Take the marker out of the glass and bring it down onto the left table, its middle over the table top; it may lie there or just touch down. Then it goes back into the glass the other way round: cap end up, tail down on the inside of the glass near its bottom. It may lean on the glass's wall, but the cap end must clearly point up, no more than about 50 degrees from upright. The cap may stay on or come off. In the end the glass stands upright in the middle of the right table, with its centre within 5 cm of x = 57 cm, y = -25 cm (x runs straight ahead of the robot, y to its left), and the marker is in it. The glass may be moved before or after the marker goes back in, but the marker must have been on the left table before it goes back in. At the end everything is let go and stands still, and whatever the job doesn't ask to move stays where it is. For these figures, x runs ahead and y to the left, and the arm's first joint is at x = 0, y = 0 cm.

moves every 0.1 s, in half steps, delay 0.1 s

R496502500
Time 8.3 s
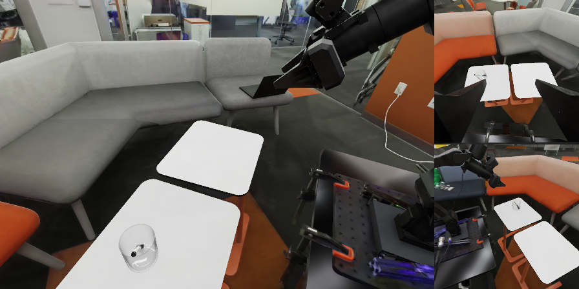C537 R529530350429564530539499592086

R485504498493502503500
R469510497488504504500
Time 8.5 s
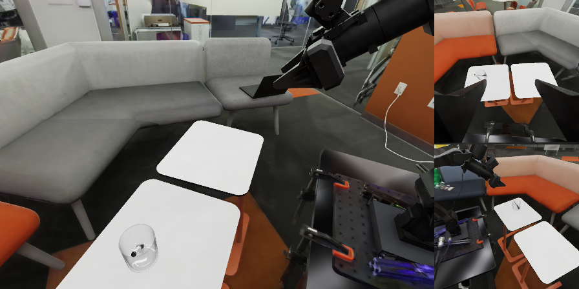C537 R528530350429564530539499592086

R454516495480506506500
R439522493474510507500
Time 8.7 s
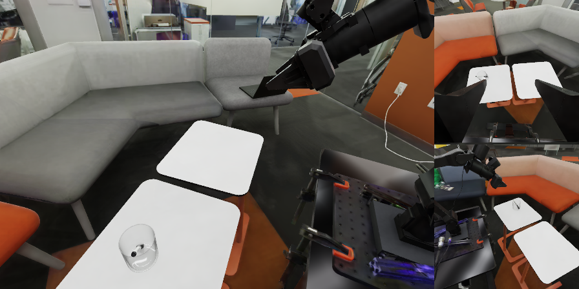C537 R523532350429565528541506591086

R425528489470512510500
R416536483466512509500
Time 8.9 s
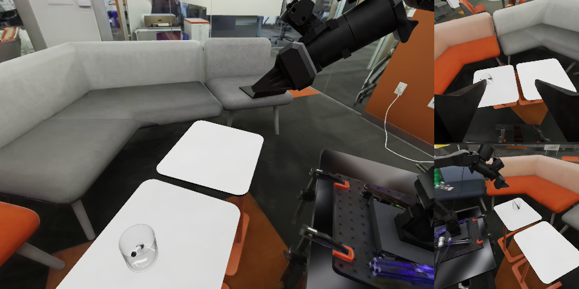C537 R516535349428565524544516588086

R408546478461512509500
R403556470459514510500
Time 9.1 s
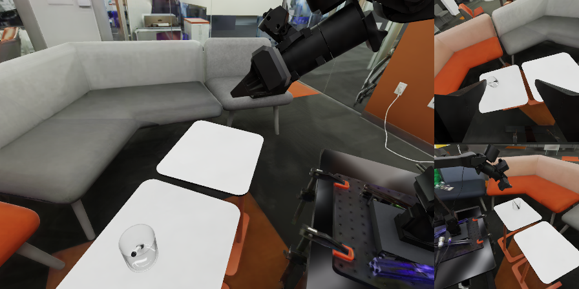C537 R507540347427566519548528583086

R402564465457516509500
R400574459454518506500
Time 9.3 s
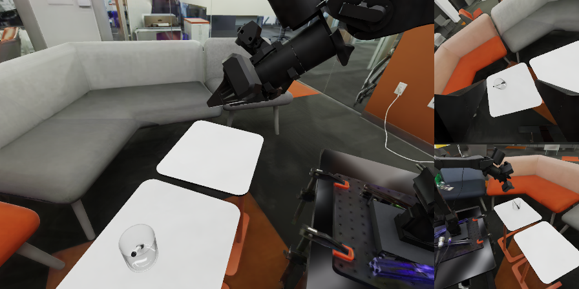C537 R497547343426566514552541575086

R402578453452518505500
R408588447451518503500
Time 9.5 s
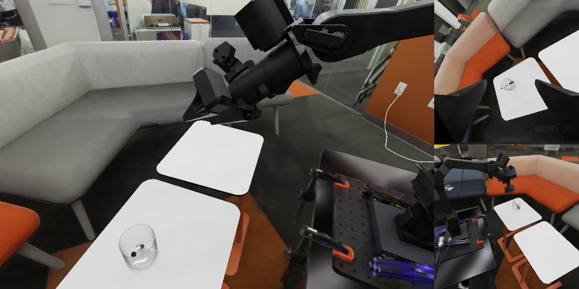C537 R487555339426567508556554563086

R415592443452516501500
R422598440453516499500
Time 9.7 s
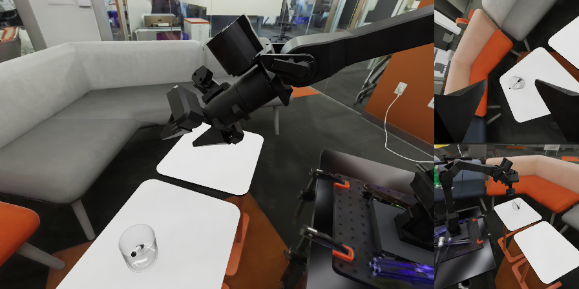C537 R478565333426567502559563550086

R430598438454516498500
R440598437455516496500
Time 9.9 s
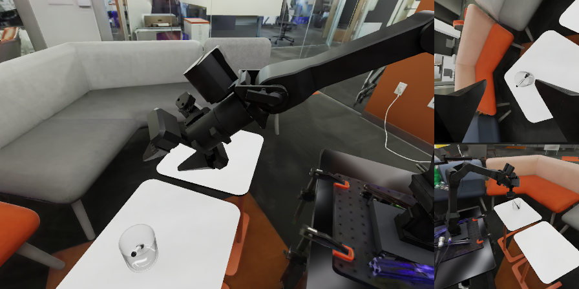C537 R471575327427568496562569536086

R452596437458516495500
R463588442464514494500
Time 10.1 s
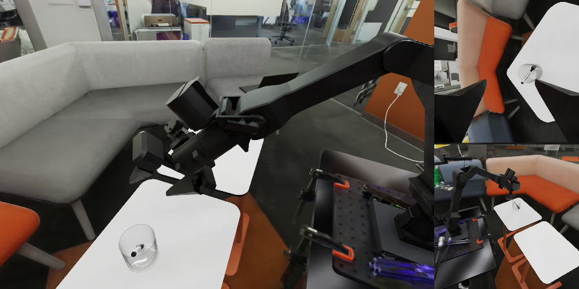C537 R466585321427568491565573522086

R471580449468514494500
R479570454473512495500
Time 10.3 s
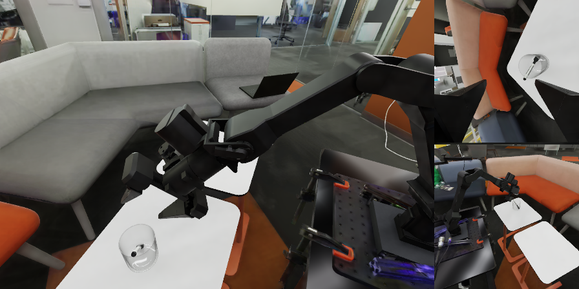C537 R464594315428569487568573511086

R484556464477510495500
R491542473483506497500
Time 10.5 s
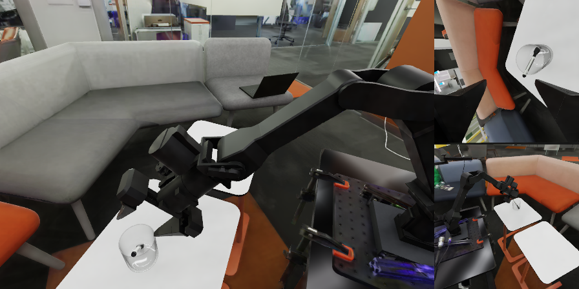C537 R462600311429569484569572502086

R493524484491502499500
R497508493
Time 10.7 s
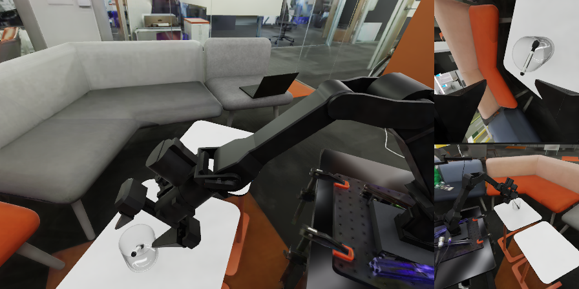C537 R462603309429568482570572499086

hold
hold
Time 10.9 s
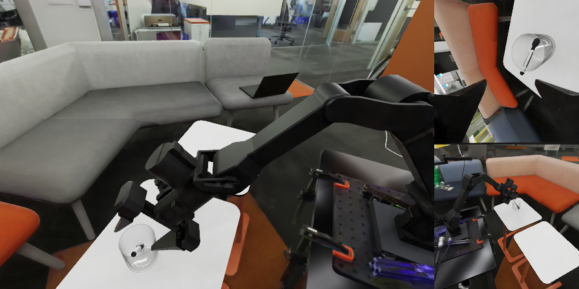C537 R462603309429568482570572499086

hold
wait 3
R499508497486506496460
